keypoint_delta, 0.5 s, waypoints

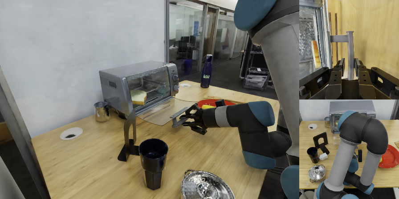R 150 347 548, -64 46 61, 34 89 -32, 22. Camera 401, -1 41 91, 100 2 0

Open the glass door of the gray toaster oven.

R503499497503510497501502499
